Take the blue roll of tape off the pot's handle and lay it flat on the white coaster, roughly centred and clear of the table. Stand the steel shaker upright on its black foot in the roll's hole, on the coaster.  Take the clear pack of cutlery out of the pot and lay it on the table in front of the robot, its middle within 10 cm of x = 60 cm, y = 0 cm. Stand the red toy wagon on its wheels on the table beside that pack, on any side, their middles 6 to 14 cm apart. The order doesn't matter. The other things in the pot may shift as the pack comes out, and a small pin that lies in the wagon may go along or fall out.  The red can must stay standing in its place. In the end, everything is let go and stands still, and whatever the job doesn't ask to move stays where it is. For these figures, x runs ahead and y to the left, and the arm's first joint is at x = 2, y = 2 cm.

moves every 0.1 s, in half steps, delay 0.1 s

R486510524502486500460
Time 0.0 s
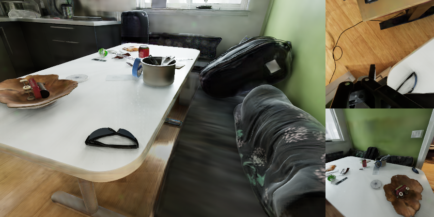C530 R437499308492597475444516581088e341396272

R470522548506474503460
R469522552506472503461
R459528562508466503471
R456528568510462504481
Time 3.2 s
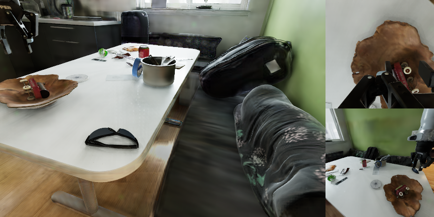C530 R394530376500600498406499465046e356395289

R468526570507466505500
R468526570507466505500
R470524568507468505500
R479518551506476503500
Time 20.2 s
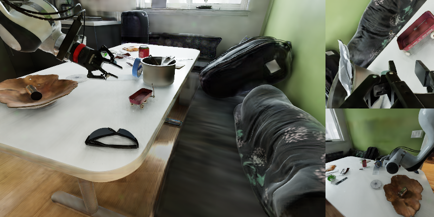C530 R455552409592538488462575445036e368433349

R466476569448482493515
R466486569448482493512
R468494570446482493500
R468504572446482493500
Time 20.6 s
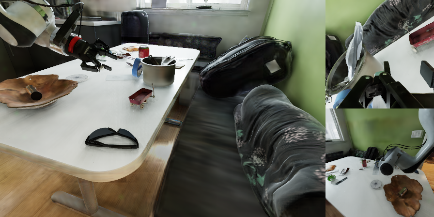C530 R449546418594533489470558425051e364433350

R468510574448480493500
R468514574449482492500
R468516574449482492500
R465520575449482492500
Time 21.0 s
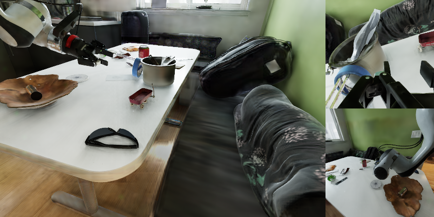C530 R443545426595529491480537409051e362437353

R465522575449482492500
R468522572453484492500
R471522564457486493500
R476520557463488494500
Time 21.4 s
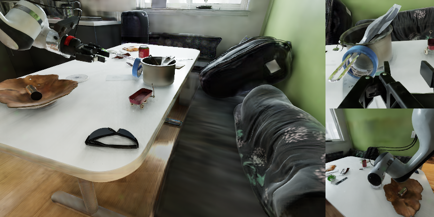C530 R437545435597526494491514401051e359443356

R485518542475492494500
R490518537481494495500
R491516533483494495500
R489516531483494495500
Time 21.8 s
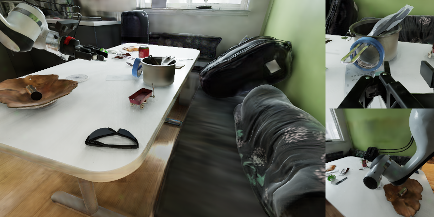C530 R435546440597524496496501400051e358446357

R489516531483496493500
R487516530485496493500
R487516532485494493500
R487516530487496494500
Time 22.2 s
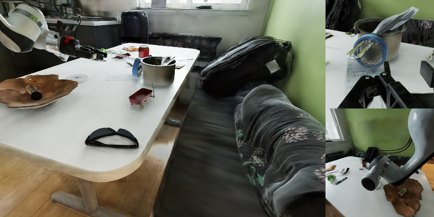C530 R433546443597524497499493400051e357448358

R492514525491496494500
R495514519493498495500
R497514516495500495500
R498514514497500495500
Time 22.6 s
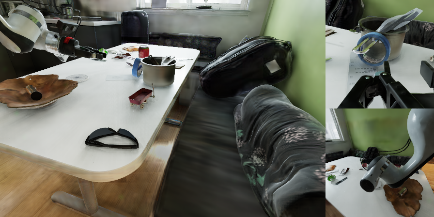C530 R432546445597523498501489401051e357449358

R498514514
R498514512
R498514510
R499510508
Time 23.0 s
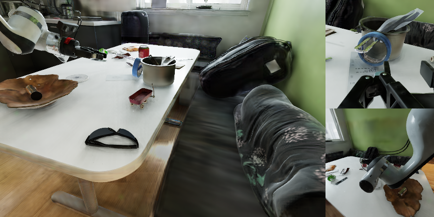C530 R432547445597522498501488401051e357451359

R499504506
hold
R502496500
R502496498
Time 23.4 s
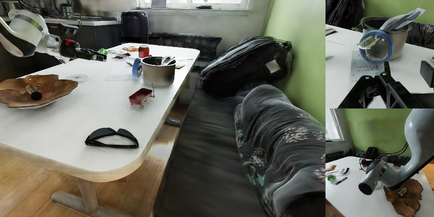C530 R432549447598521498500487401051e356453360

R501496496
R501498496
R501498496
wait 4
R526510500
R555522501
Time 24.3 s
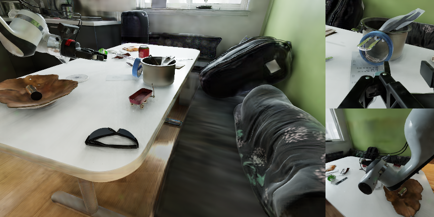C530 R432548447598521497500488401051e356454360

R550524502
R566538507
R576544517
R560538520
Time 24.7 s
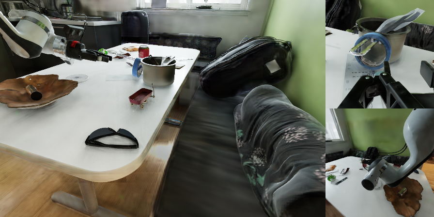C530 R439550445598521496499487401051e359455360

R569540524
R575542527
R577540527
R575538525
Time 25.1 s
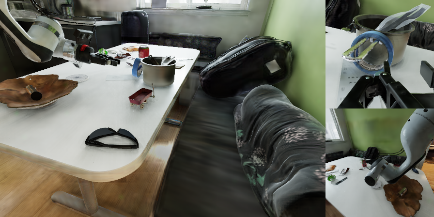C530 R448554445598521495498487401051e363459361

R569532522
R562528520
R554524519
R548522516
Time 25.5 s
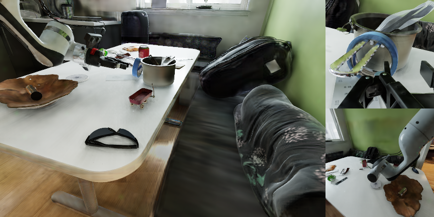C530 R458557445598521495498487401051e367464361

R544520513
R540520513
R532518513
R528518515
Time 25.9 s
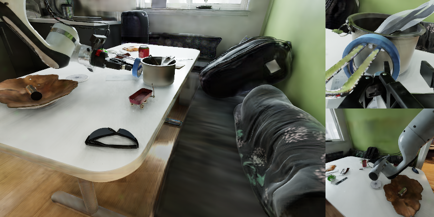C530 R463558445598521495498487401051e369466361

R528518515
R524516516
R520516515
R516514515
